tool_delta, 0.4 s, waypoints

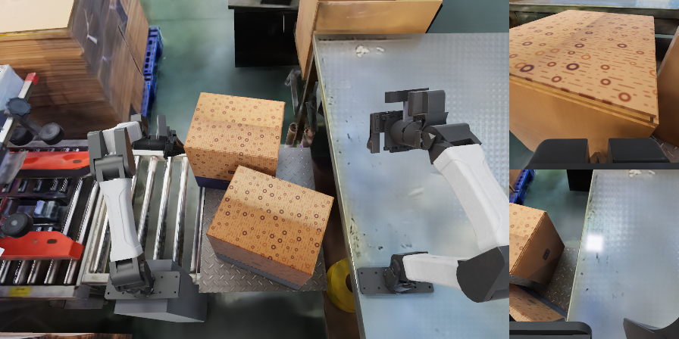R 353 686 452, -8 75 65, 99 0 13, 74. L -256 975 610, 90 38 19, 21 -2 -98, 0. Camera 1212, 0 88 48, 100 0 0

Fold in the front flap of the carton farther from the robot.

R500500500500500500499 L523539552487505494500
